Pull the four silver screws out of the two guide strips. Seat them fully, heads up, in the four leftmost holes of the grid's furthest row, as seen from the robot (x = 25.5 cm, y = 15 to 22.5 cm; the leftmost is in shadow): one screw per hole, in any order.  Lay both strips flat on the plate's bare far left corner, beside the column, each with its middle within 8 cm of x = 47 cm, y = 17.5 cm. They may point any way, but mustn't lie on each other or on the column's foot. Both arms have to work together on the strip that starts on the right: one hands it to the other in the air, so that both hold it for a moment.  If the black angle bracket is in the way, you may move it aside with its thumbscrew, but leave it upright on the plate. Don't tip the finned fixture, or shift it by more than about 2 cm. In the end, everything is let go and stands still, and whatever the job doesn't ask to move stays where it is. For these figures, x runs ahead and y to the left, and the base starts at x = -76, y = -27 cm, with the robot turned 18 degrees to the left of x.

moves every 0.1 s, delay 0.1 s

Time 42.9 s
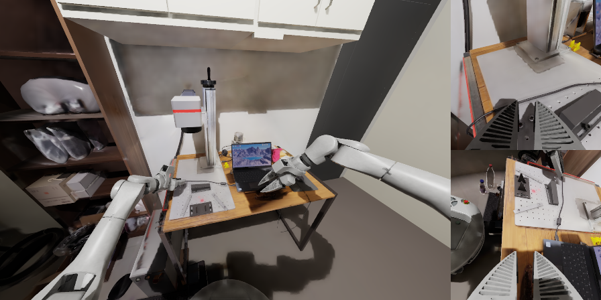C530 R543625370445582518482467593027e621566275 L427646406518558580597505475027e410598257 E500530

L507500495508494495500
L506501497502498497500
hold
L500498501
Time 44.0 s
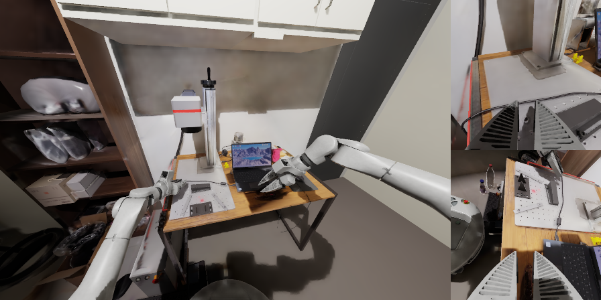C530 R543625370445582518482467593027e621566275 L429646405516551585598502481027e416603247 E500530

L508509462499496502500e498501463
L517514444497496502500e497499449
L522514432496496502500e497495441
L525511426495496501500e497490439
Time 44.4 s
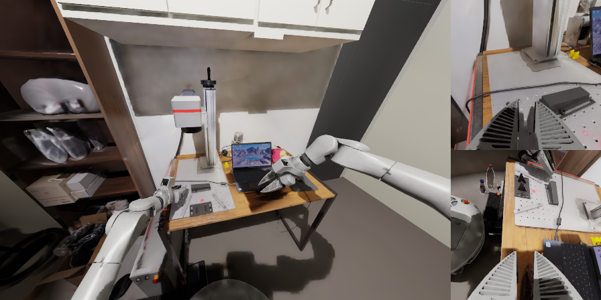C530 R543625370445582518482467593027e621566275 L433647389509551585599503487027e416603234 E500530

L526508428495497500500e497486443
L522506439495498499500e497485454
L515505459496499499500e498489471
L507504481e499495488
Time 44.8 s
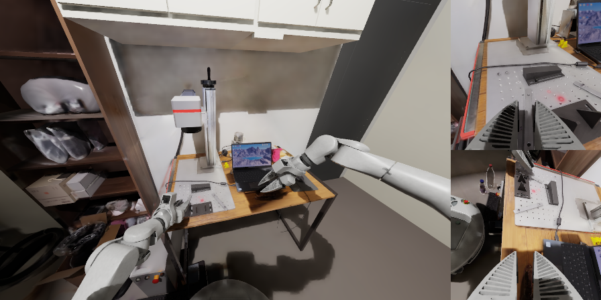C530 R543625370445582518482467593027e621566275 L442648365506556583600502492027e415599215 E500530

L503503494
L502502498
L502502499
L502502499
L501502499
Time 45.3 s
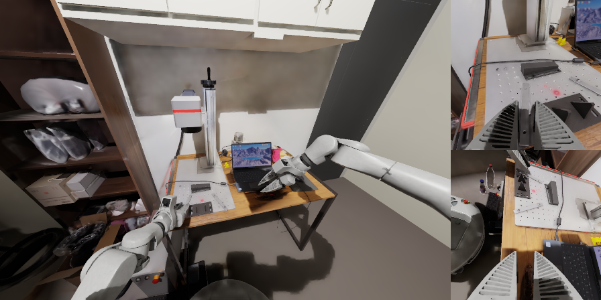C530 R543625370445582518482467593027e621566275 L443649362506557582600502492027e415598212 E500530

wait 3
L500503499
L500503499
L500503500
L499503500
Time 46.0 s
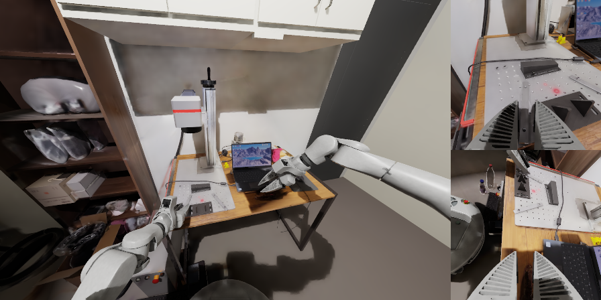C530 R543625370445582518482467593027e621566275 L443650362506557582600502492027e415597212 E500530

L499503500
L499502500
L499502501
L499503501
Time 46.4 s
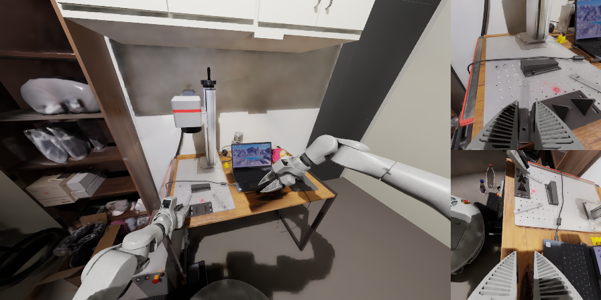C530 R543625370445582518482467593027e621566275 L443651362506557582600502492027e415597212 E500530

L498502501
L498502501
L498502500
L498502500
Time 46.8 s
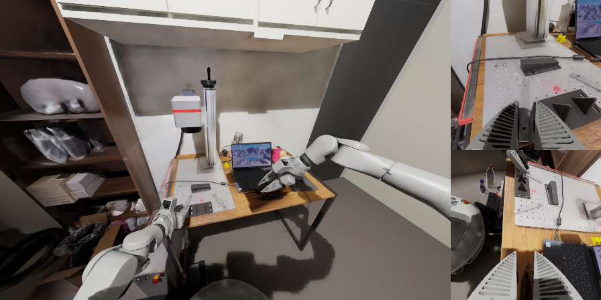C530 R543625370445582518482467593027e621566275 L443652362506557582600501492027e415597212 E500530

L498502500
L498503501
L498503501
L498502501
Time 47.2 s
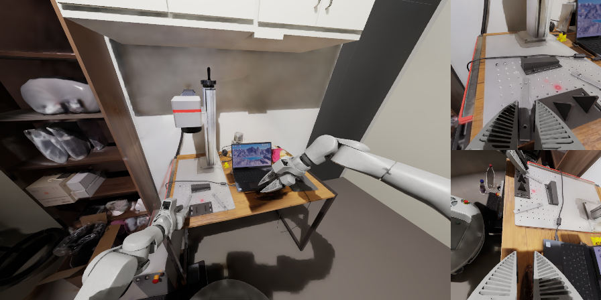C530 R543625370445582518482467593027e621566275 L443653362506557582600501492027e414597211 E500530

L498501501
L498502500501500501500
L499502500
L499502500
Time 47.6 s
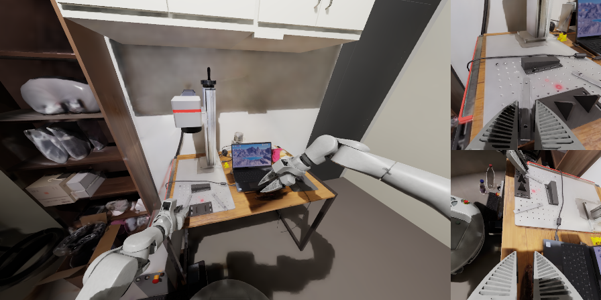C530 R543625370445582518482467593027e621566275 L443654362506557582600502492027e414597211 E500530

L498502501
L498502501
L499502501
L499501501
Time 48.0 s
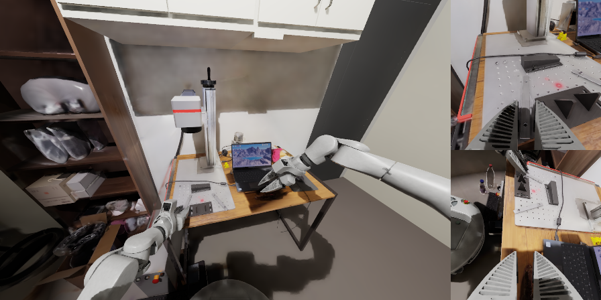C530 R543625370445582518482467593027e621566275 L443655362506557582600502492027e414597211 E500530

L498501501
L498501501
L499502501
L499502500
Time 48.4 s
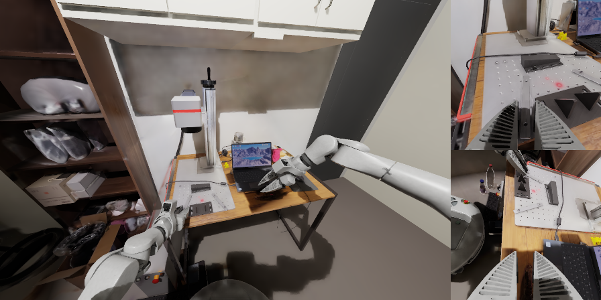C530 R543625370445582518482467593027e621566275 L443655362506557582600502492027e414597211 E500530

L500500500
hold
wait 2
L500500500500500500495
L500500500500500500495
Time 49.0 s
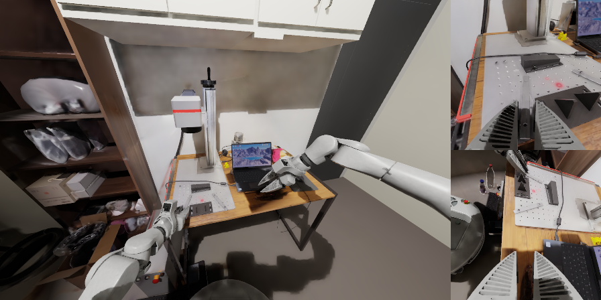C530 R543625370445582518482467593027e621566275 L443655362506556582600502492026e415597211 E500530

L499500500500500500484
L499500500500500500487
hold
hold
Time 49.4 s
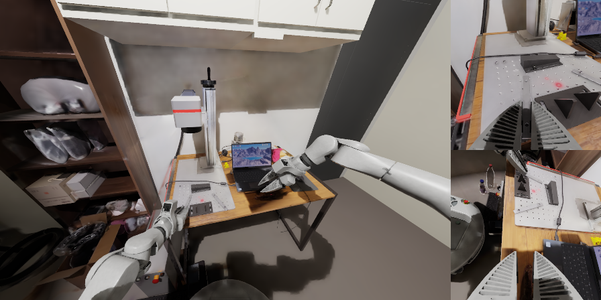C530 R543625370445582518482467593027e621566275 L443655362506556582600502491013e415597211 E500530

hold
L500495500500500500505
L500491500
L501479501
L501468502
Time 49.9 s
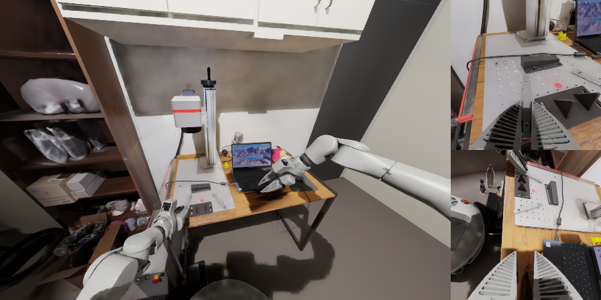C530 R543625370445582518482467593027e621566275 L443653361506557582600502491013e414597211 E500530

L502462503
L502462503
L501477503
L501490503
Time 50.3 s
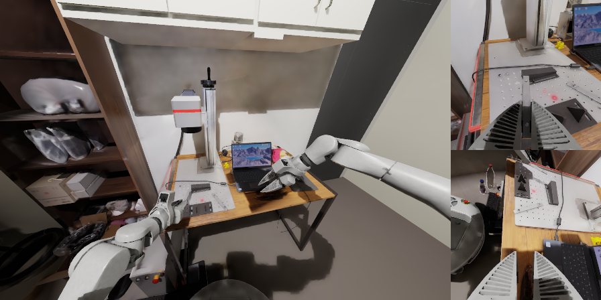C530 R543625370445582518482467593027e621566275 L443640361506557582600502491013e415598213 E500530

L501497501
L501497501
L501497501
L501497502
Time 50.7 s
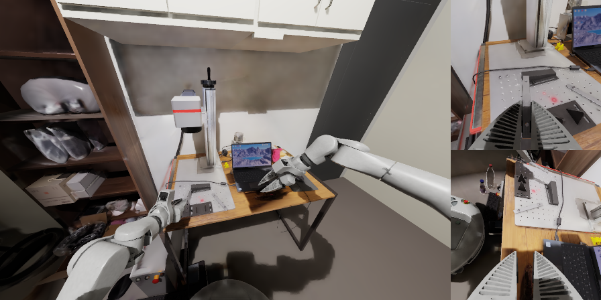C530 R543625370445582518482467593027e621566275 L443640362506557582600502491013e415598213 E500530

L501498501
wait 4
L498501503e501501502
L493503510500498500500e502504507
L484508520501496500500e504507515
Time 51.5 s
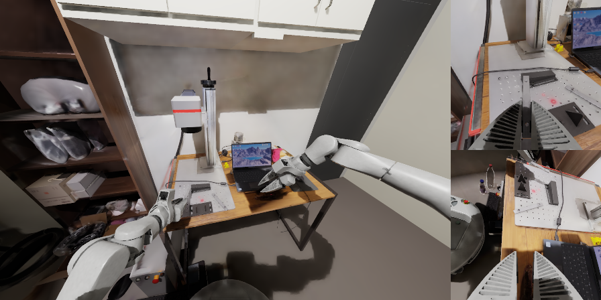C530 R543625370445582518482467593027e621566275 L443639363506556582600502492013e415599214 E500530

L477511530501495501500e505510523
L474512539501495501500e507512532
L472511547501494500500e508513540
L472511552501494500500e510512546
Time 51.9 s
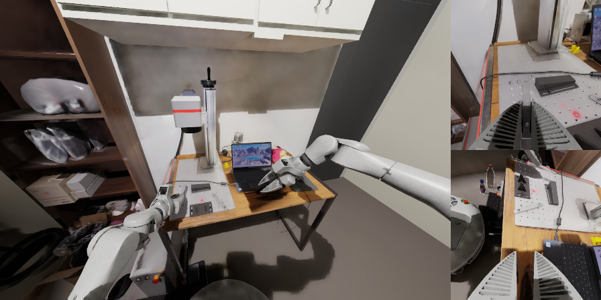C530 R543625370445582518482467593027e621566275 L433644375499556583600503499013e418602224 E500530

L473509557501494500500e511509552
L477507561501494499500e511506556
L482504563501495499500e512501559
L488501563501496499500e513497561
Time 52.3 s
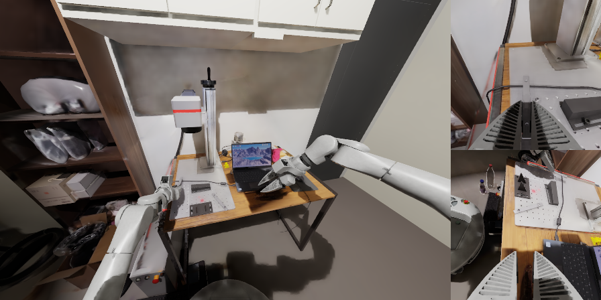C530 R543625370445582518482467593027e621566275 L422649397492555583600502508011e422605244 E500530

L495497563e513492561
L501492562500499499500e512487561
L507488559e512482559
L512485555500501500500e512479554
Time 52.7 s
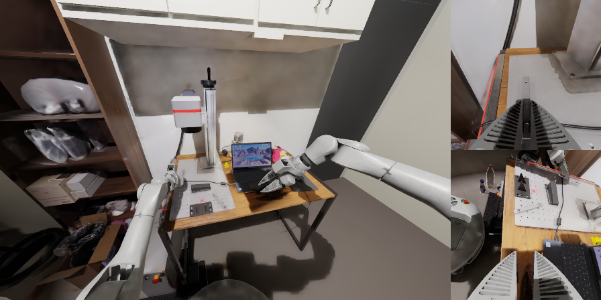C530 R543625370445582518482467593027e621566275 L420649421490556582599502511010e426602267 E500530

L515483549500502500500e511477548
L517482542500502500500e510477542
L516482535500503500500e509478536
L515485528e507480529
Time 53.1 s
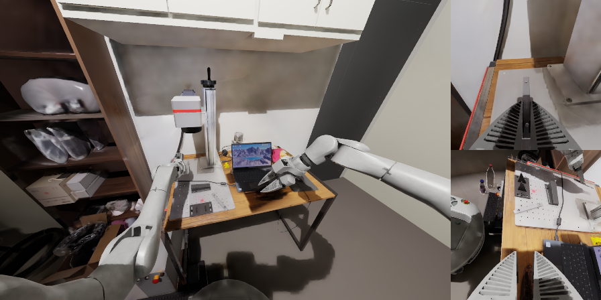C530 R543625370445582518482467593027e621566275 L426643439491556582600502509010e430594285 E500530

L511488521499502500500e505484521
L506493512e503489513
L503497505e501496505
hold
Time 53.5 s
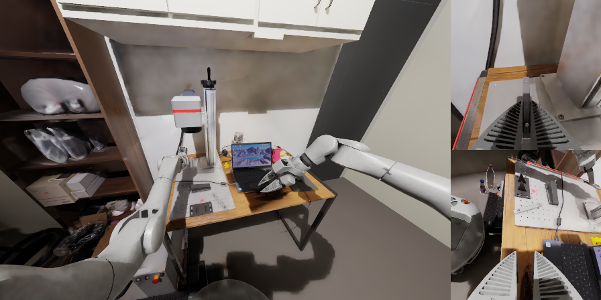C530 R543625370445582518482467593027e621566275 L430639447494556582600502507010e432588293 E500530

L499503499
L499503499
L499502499
L499502499
hold
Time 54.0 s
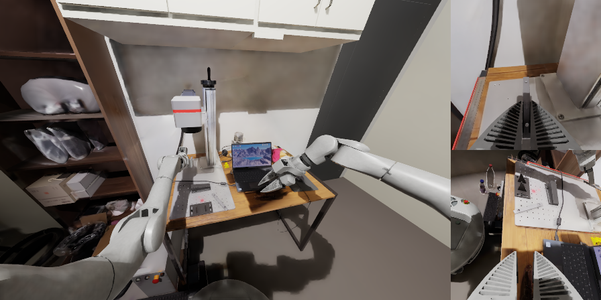C530 R543625370445582518482467593027e621566275 L430639447493557582600502507010e432588293 E500530

hold
L499514500e500501499
L498538500e501502499
L499544499e501502499
L501525498e500501499
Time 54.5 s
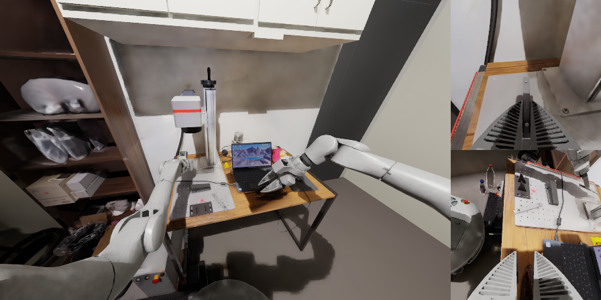C530 R543625370445582518482467593027e621566275 L429648447493557582600502507010e433588293 E500530

L500506500
hold
hold
hold
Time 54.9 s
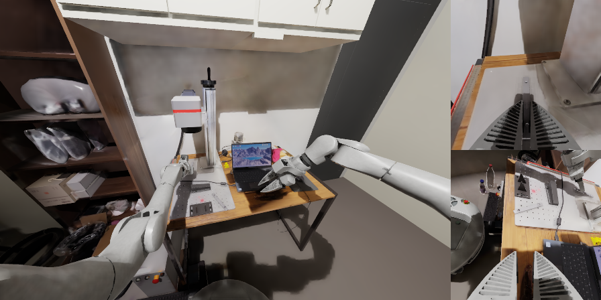C530 R543625370445582518482467593027e621566275 L429652446494557582600502506010e433588293 E500530

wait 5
L499504500
L498508500
L498507500
L499504500
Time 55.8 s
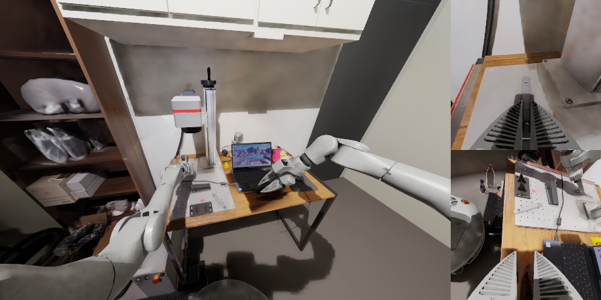C530 R543625370445582518482467593027e621566275 L429654446493557582600502506010e432588293 E500530

L500504500
L500504500
L499503500
L499503499500500500519
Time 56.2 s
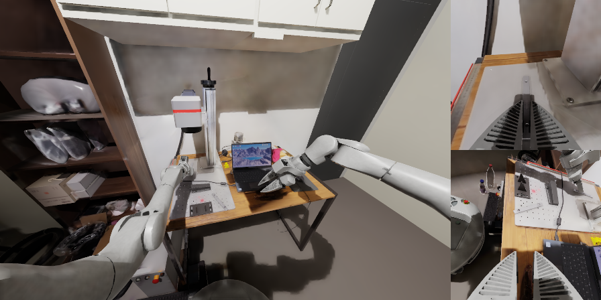C530 R543625370445582518482467593027e621566275 L429655447493557582600502506010e432587294 E500530

L499502499500500500519
L500502499500500500511
L500503498
L500503498
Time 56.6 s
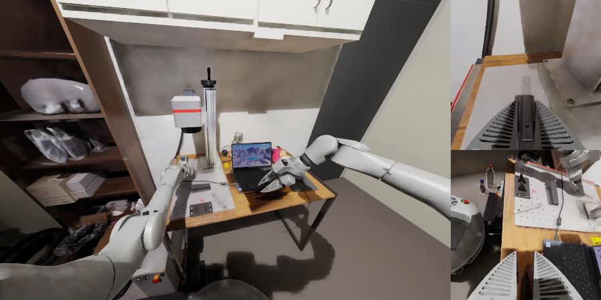C530 R543625370445582518482467593027e621566275 L429655447493556582600502506027e432587294 E500530

hold
hold
L500495500
L500490500
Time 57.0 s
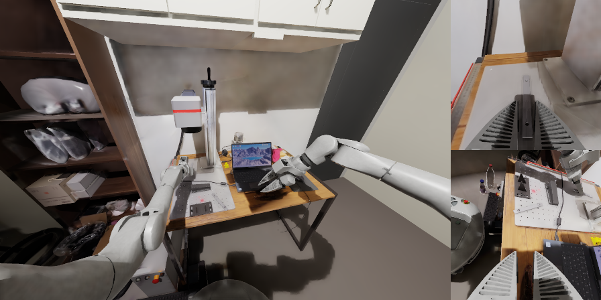C530 R543625370445582518482467593027e621566275 L428655447493556582600502506027e432588293 E500530

L503487493500500500492
L505487485500500500492
L505495488
L503501495
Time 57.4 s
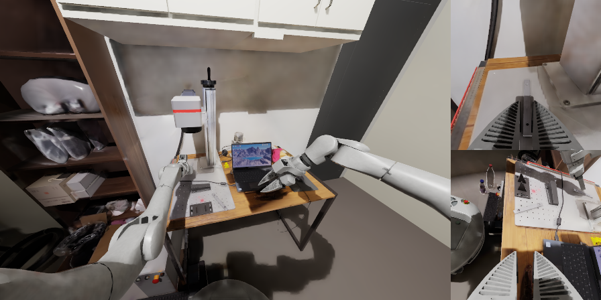C530 R543625370445582518482467593027e621566275 L429650444493556583600502507019e433591290 E500530

L502501499
L502500500
hold
hold
